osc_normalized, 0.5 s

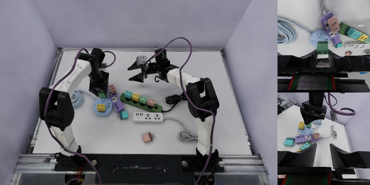R 428 51 163, -7 99 -15, 94 12 32, 49. L 330 200 120, 10 -8 -99, 0 -100 8, 41. Camera -162 -4 934, 52 1 -85, 1 -100 -1

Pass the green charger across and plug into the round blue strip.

[0.000, 0.000, 0.001, 0.000, 0.000, 0.000, -0.15, -0.006, 0.004, -0.095, 0.014, 0.012, 0.003, 1.00]
